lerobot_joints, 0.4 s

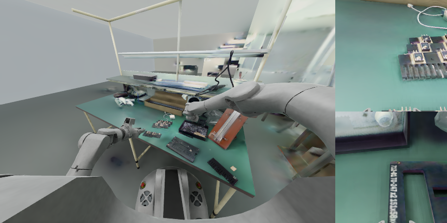R joints 5 -14 -133 -59 156 11 -48, 528 -234 42, 62 -34 -70, -47 -88 1, 17. L joints 92 19 -7 -128 -13 62 -16, 345 234 81, 81 -23 -54, -28 -96 0, 33. Base. Camera -239 24 582, 87 0 -50, 0 -100 0
{"right_j1.pos": 5.0, "right_j2.pos": -14.2, "right_j3.pos": -133.2, "right_j4.pos": -59.3, "right_j5.pos": 155.6, "right_j6.pos": 10.6, "right_j7.pos": -48.2, "right_grip.pos": 14, "left_j1.pos": 92.2, "left_j2.pos": 19.2, "left_j3.pos": -6.7, "left_j4.pos": -128.2, "left_j5.pos": -13.4, "left_j6.pos": 62.4, "left_j7.pos": -15.5, "left_grip.pos": 27, "forward.pos": 0.0, "left.pos": 0.0, "turn_left.pos": 0.0}

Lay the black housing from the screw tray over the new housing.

{"right_j1.pos": 12.3, "right_j2.pos": -22.1, "right_j3.pos": -137.1, "right_j4.pos": -81.1, "right_j5.pos": 149.9, "right_j6.pos": 17.7, "right_j7.pos": -46.2, "right_grip.pos": 0, "left_j1.pos": 92.2, "left_j2.pos": 19.2, "left_j3.pos": -6.7, "left_j4.pos": -128.2, "left_j5.pos": -13.4, "left_j6.pos": 62.4, "left_j7.pos": -15.5, "left_grip.pos": 29, "forward.pos": -0.3, "left.pos": -0.1, "turn_left.pos": 0.0}
